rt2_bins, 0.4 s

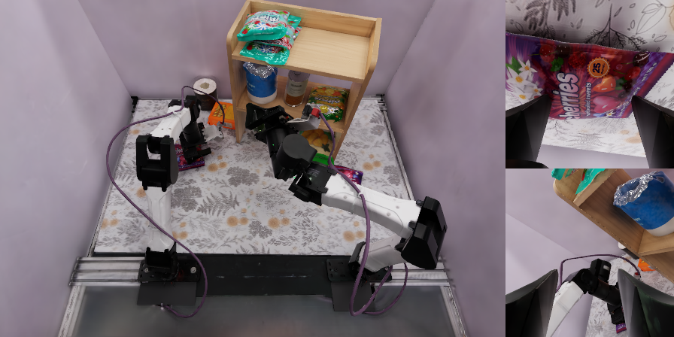R 323 9 401, 98 15 13, 20 -60 -78, 64. L 444 288 36, 3 0 -100, -95 -31 -2, 88. Camera -177 21 951, 51 1 -86, 0 -100 -2

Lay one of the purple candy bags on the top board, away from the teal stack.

0 121 129 116 98 117 140 72 109 100 128 131 129 157 6
